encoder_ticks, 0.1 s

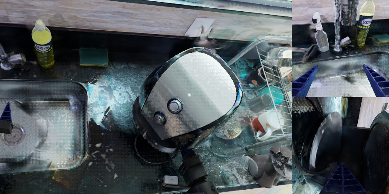R joints 0 -94 72 -121 90 67 -32, 307 -362 88, 94 24 -24, 21 14 97, 0. L joints 12 11 -1 -133 16 39 94, 438 214 103, 95 -15 -28, -16 -99 1, 103. Camera 146 -19 866, 36 -28 -89, -11 -96 26
2046,977,2863,674,3070,2807,1681,0,2187,2178,2039,537,2234,2492,3118,103

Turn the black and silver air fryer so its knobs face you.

2048,963,2863,697,3078,2809,1708,0,2187,2178,2039,537,2234,2492,3118,103
